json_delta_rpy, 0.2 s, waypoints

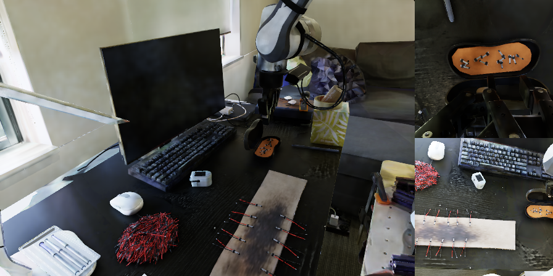R 478 -233 127, 3 -1 -100, -2 100 -1, 34. Camera 158 611 497, 50 -75 -44, -84 -54 -5

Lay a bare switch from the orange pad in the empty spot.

{"arm": {"position": {"x": -4.7, "y": 23.9, "z": -27.2}, "rotation": {"roll": -0.8, "pitch": -2.1, "yaw": -14.0}, "grip": 0.26}}
